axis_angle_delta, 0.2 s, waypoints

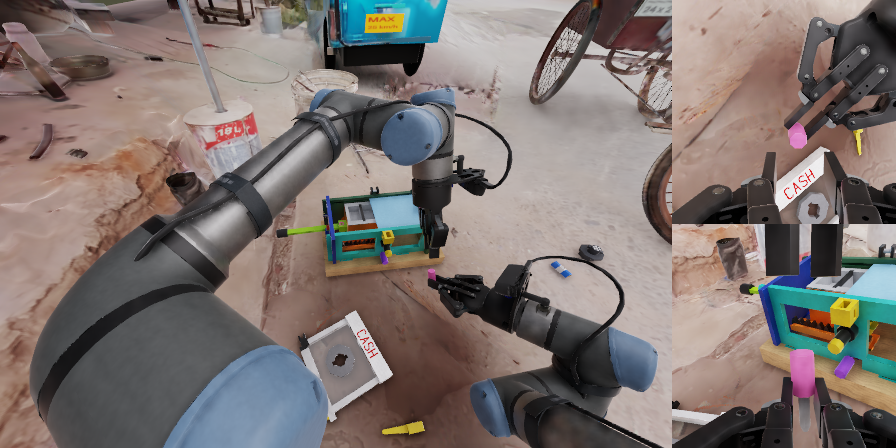R 380 -207 224, 60 70 -39, 70 -70 -17, 16. L 421 -186 302, -39 -17 -91, -92 1 39, 34. Camera 94 4 750, 66 6 -75, 6 -100 -3

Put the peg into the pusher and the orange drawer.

right position: 0.0 0.0 0.1; rotation: 0.46 -0.66 0.59 0.2; gripper: 0.0
left position: -0.5 -0.1 -0.8; rotation: -0.60 -0.62 0.50 0.8; gripper: 3.4
